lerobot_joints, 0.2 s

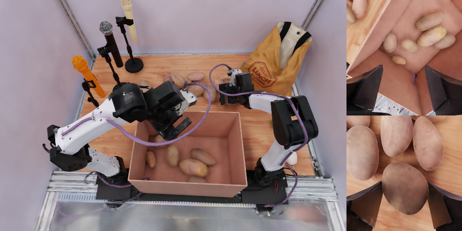R joints 13 98 49 2 -4 3, 393 -201 43, 66 22 -72, 25 -97 -6, 80. L joints -68 78 98 -84 -7 -12, 111 75 289, 28 -36 -89, -80 -60 -1, 80. Camera -200 15 947, 48 6 -88, 3 -100 -5
{"right_j1.pos": 13.4, "right_j2.pos": 97.8, "right_j3.pos": 49.1, "right_j4.pos": 2.2, "right_j5.pos": -3.8, "right_j6.pos": 2.5, "right_grip.pos": 87, "left_j1.pos": -67.6, "left_j2.pos": 78.3, "left_j3.pos": 98.1, "left_j4.pos": -83.6, "left_j5.pos": -6.7, "left_j6.pos": -12.3, "left_grip.pos": 88}

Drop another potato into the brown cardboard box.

{"right_j1.pos": 17.2, "right_j2.pos": 83.3, "right_j3.pos": 60.6, "right_j4.pos": -19.7, "right_j5.pos": -3.1, "right_j6.pos": 2.0, "right_grip.pos": 42, "left_j1.pos": -59.9, "left_j2.pos": 83.0, "left_j3.pos": 108.3, "left_j4.pos": -88.2, "left_j5.pos": -8.6, "left_j6.pos": -9.3, "left_grip.pos": 87}
